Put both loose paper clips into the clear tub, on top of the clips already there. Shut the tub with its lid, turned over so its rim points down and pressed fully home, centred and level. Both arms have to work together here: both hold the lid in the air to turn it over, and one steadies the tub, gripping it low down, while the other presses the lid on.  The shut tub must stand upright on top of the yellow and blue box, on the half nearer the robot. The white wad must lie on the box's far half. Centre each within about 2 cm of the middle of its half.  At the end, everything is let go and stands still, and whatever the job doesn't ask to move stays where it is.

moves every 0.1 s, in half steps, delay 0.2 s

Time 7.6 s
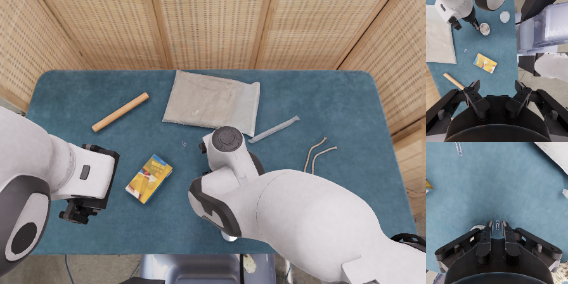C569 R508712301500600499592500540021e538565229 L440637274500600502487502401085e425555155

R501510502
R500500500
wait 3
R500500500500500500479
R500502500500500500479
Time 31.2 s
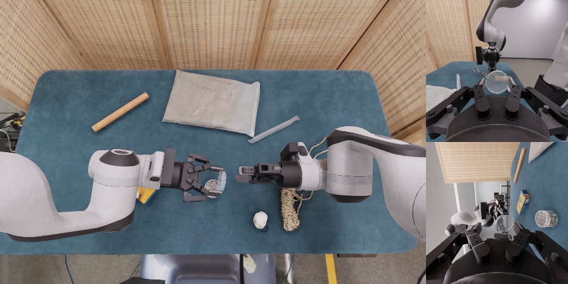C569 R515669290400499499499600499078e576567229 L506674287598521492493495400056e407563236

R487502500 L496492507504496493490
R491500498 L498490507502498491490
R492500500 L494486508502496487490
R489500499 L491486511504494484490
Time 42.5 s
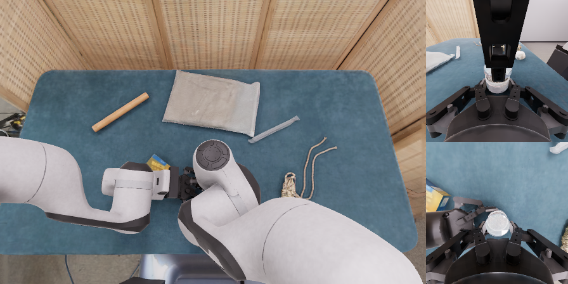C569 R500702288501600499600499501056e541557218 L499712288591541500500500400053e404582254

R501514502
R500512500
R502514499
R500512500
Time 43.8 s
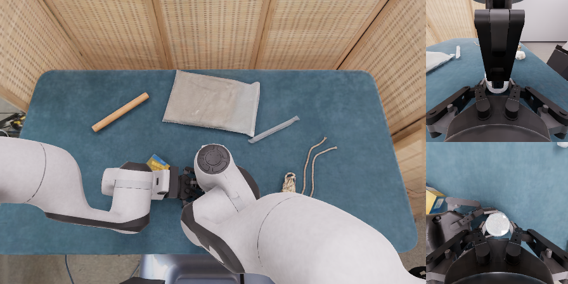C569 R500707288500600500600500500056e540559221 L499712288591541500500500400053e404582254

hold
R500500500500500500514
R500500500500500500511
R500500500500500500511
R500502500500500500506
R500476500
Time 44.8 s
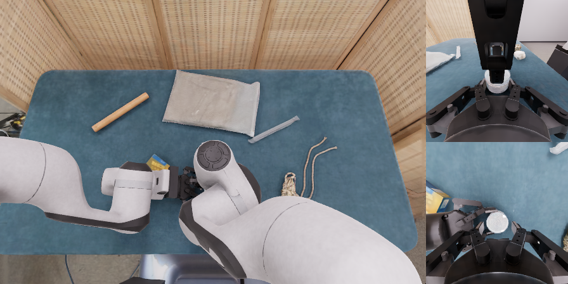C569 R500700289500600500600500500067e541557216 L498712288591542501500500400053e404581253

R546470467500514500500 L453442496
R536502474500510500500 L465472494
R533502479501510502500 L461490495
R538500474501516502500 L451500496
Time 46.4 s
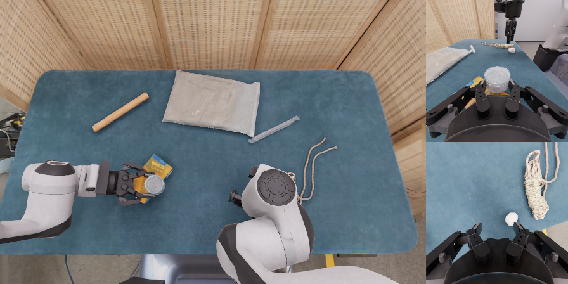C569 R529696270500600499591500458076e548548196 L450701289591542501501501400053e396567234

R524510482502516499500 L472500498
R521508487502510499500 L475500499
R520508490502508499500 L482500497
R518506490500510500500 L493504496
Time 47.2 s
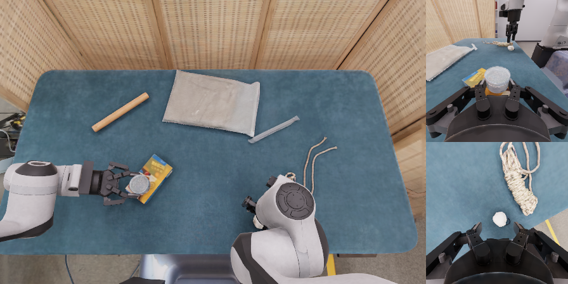C569 R537700265500600499583499444076e550548195 L440701289591542501501501400053e392569233

R510502497 L496508499
L498508499
L499510498
L499516498
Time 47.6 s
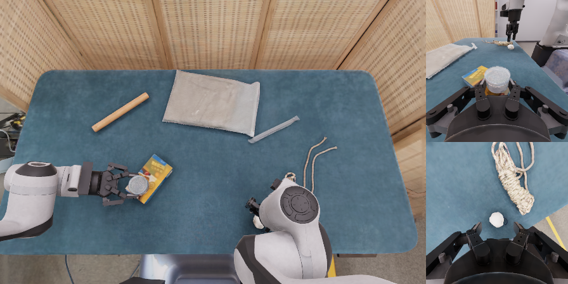C569 R539700263500600499581499441076e550548195 L439703289591542501501500400053e391570234

L501512498
L502504499
hold
hold
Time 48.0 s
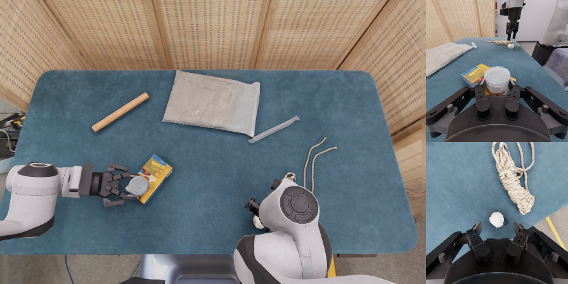C569 R539700263500600499581499441076e550548195 L439705289591541501501501400053e390572235

hold
hold
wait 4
R500518500 L501500498500500500520
R498536501 L501500498500500500520
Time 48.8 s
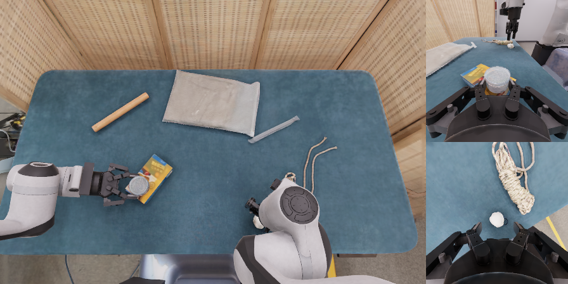C569 R539700263500600499581500441076e550548196 L439705289591541501500500400053e390572235

R498548501 L501500498500500500520
R499544504 L500500500500500500512
R502532506 L482490501
R501526504 L467480502
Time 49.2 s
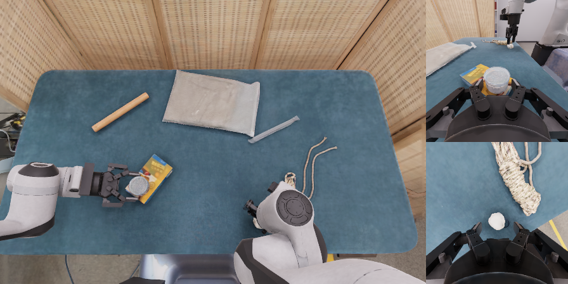C569 R538707263500600499581500441076e550550203 L439705289591541500500500400071e390572235

R501514502500500500460 L449462499
R499504502500500500460 L446454493
R499500502500498500460 L467470495
R501500502500498500460 L473468494
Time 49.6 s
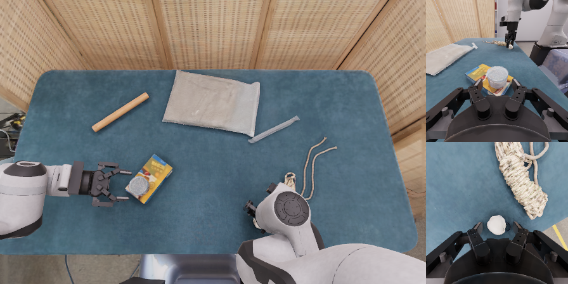C569 R539711263500600499581500441068e550552210 L431700289591542501500500400072e390569232

R501500502500500500460 L472460492
R501500502500500500460 L459446489
R500502500500500500464 L456442486
R500502500500500500467 L462448486
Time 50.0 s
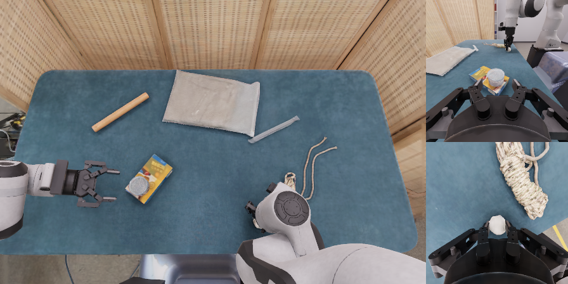C569 R538711263500600500581500441035e550552210 L424692287591542500500500400072e392565228

R500502500500500500467 L465452490
R500502500500500500467 L464450490
L465452488
R500488500 L479472492
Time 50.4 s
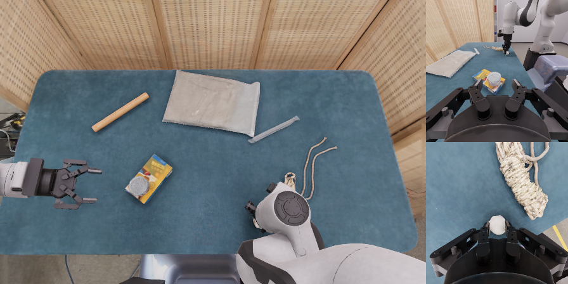C569 R538711263500600500581500441033e550552209 L416681285591542501500500400072e396560222

R500474500 L493492498
R500456500 L504506501
R499454498 L502504501
R499462496
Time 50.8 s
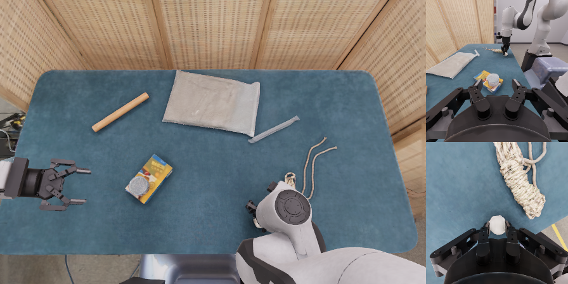C569 R539708264500600500581500441033e550551206 L412676284591541500500500400072e398558219

R499472496
R499476498
R499480498
R499482498500500500469
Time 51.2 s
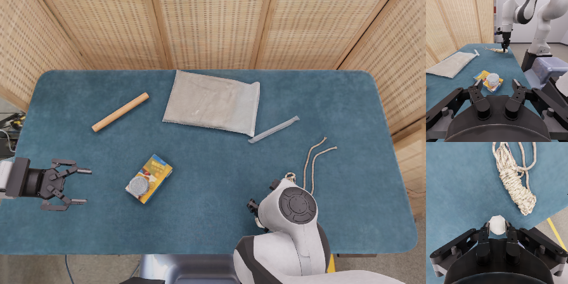C569 R539701264500600499581500441032e550548197 L412677284591541500500500400072e397558219

R497484497500500500470
R498482499500500500470
R498482499
R498486499
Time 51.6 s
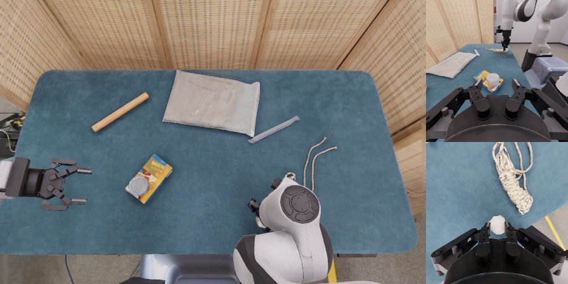C569 R539698264500600499581499441030e550547192 L412677284591541500500500400072e397558219

R498492499
R498496499
hold
hold
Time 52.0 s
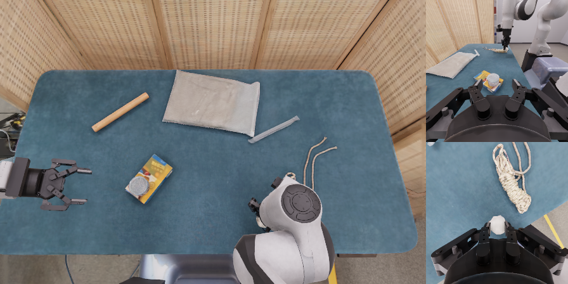C569 R539696264500600499581499441030e550547190 L413677284591541500500500400072e397558219

hold
hold
hold
hold
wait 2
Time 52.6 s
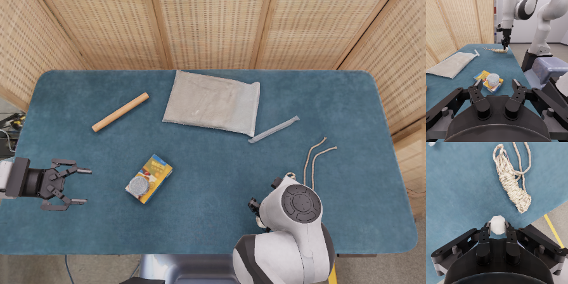C569 R539696264500600499581499441030e550547189 L413677284591541500500500400072e397558219

R481500508
R463498515
R444498528
R440498531
R441498533
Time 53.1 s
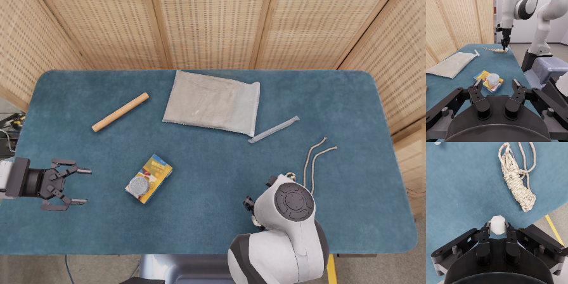C569 R534695265500600500581500441030e549547191 L413677284591541500500500400072e397558219

R440498531
R440498529
R442500530
R442500530
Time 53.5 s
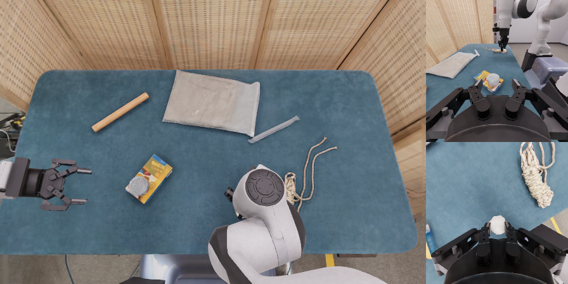C569 R521694271500600500581500441030e547548196 L413677284591541500500500400072e397558219

R443498532
R440498531
R440498531
R440500531
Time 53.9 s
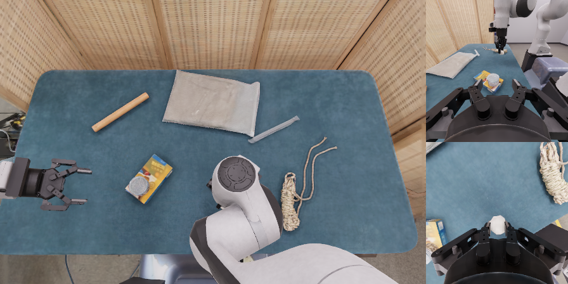C569 R508694277500600500581500441030e545550203 L413677284591541500500500400072e397558219

R442498530
R443498532
R440498531
R440500531
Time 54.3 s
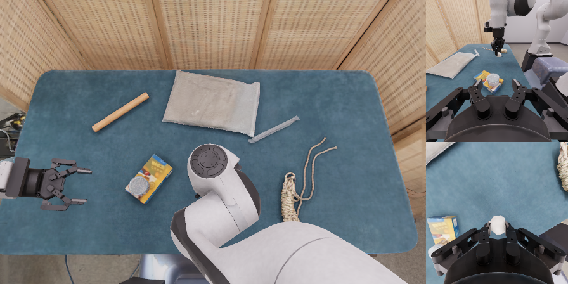C569 R496693283500600499581500441030e542553209 L413677284591541500500500400072e397558219

R440500531
R443498532
R441498533
R441500533
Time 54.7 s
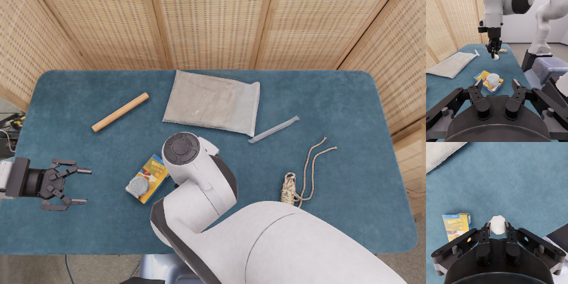C569 R483692289500600499581500441030e538557216 L413677284591541500500500400072e397558219

R441504533
R443506532
R443506532
R441508533
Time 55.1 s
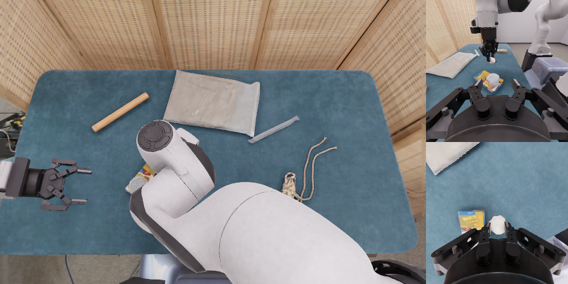C569 R471692295500600499581500441030e534562222 L413677284591541500500500400072e397558219

R441510533
R450512530
R458514527
R470520519
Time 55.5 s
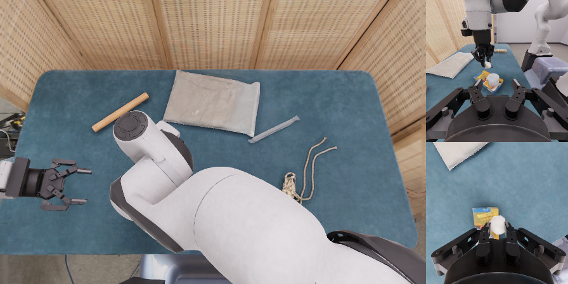C569 R459694301500600499581500441030e528568228 L413677284591541500500500400072e397558219

R476528516
R486534510
R493536511
R498534507
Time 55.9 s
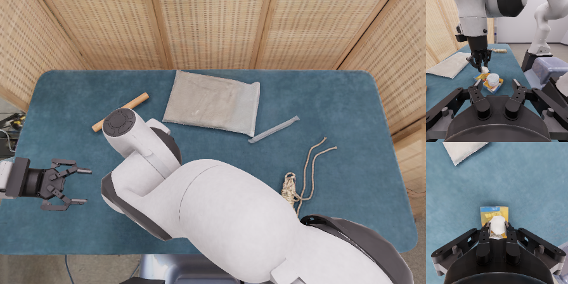C569 R452698303500600499581499441030e524574232 L413677284591541500500500400072e397558219

R499532504
R499516504
R499510504
R499510504502500501524
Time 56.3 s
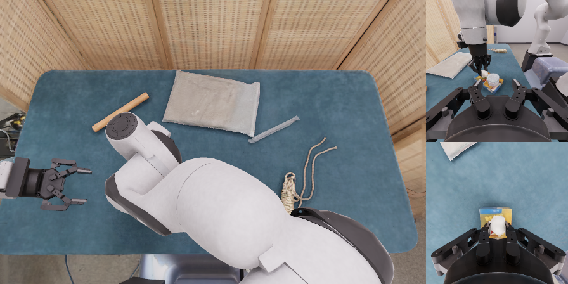C569 R452703304500600499581499441030e523577234 L413677284591541500500500400072e397558219

R499510504502500501524
R499510504501500502524
R501508502500500500517
R499476502500500500508
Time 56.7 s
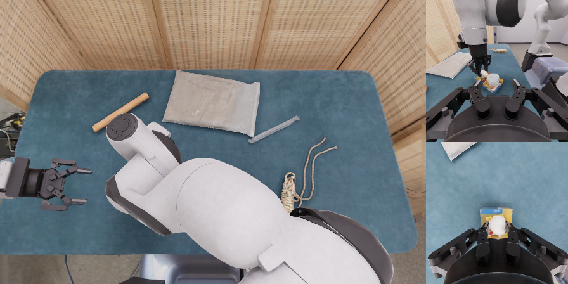C569 R452704304500600499581500441042e523577234 L413677284591541500500500400072e397558219

R498452501
R501416498
R501398498
R503404497
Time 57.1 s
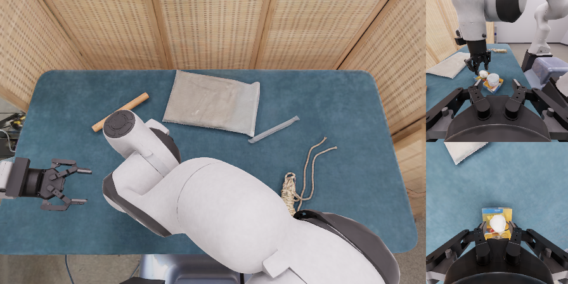C569 R452698305500600500581500441054e524575233 L413677284591541500500500400072e397558219

R503422495
R501468496
R501494498
R501508498
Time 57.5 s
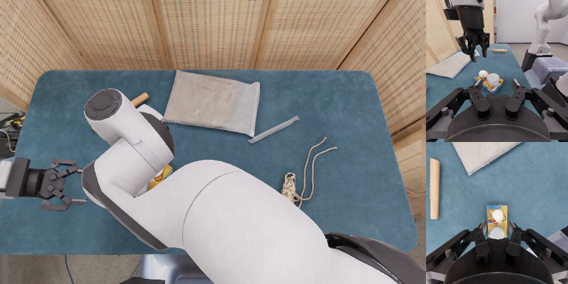C569 R452679305500600500581500441054e527567227 L413677284591541500500500400072e397558219

R500504500
hold
hold
hold
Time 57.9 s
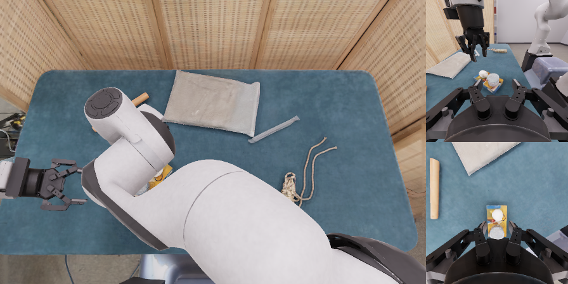C569 R452680305500600499581500441054e527567227 L413677284591541500500500400072e397558219

hold
hold
hold
hold
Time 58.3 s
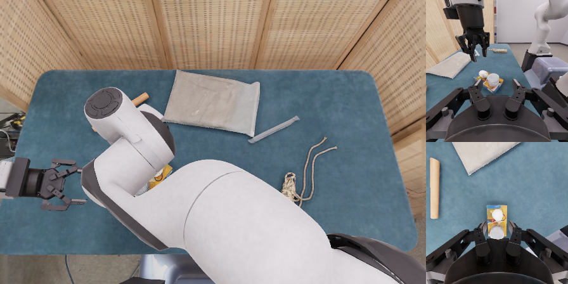C569 R452680305500600499581500441054e527567227 L413677284591541500500500400072e397558219

hold
hold
hold
hold
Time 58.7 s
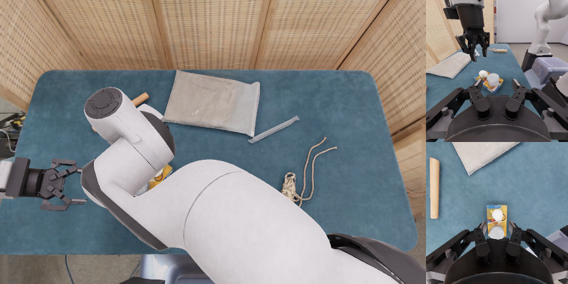C569 R452680305500600499581500441054e527567227 L413677284591541500500500400072e397558219

hold
hold
hold
hold
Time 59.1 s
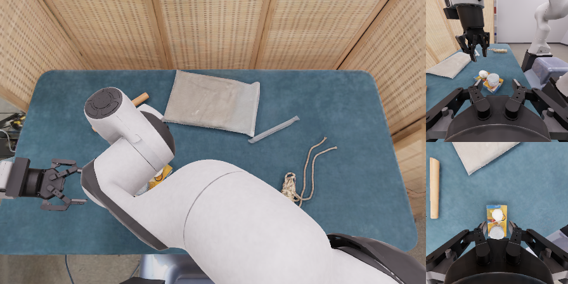C569 R452680305500600499581500441054e527567227 L413677284591541500500500400072e397558219

done
